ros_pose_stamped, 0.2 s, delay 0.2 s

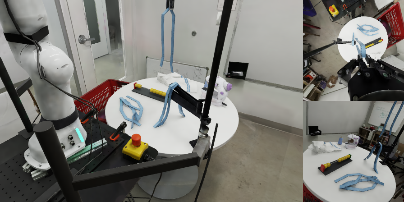R 522 -162 622, 2 0 -100, 46 89 1, 20. Camera -259 -560 687, 71 45 -54, 53 -85 0
pose: {position: {x: 0.5217, y: -0.1624, z: 0.6218}, orientation: {x: 0.238, y: 0.971, z: 0.002, w: 0.009}}
gripper: {position: 0.0197}

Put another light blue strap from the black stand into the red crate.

pose: {position: {x: 0.5443, y: -0.0163, z: 0.5834}, orientation: {x: 0.242, y: 0.970, z: 0.000, w: 0.000}}
gripper: {position: 0.0000}
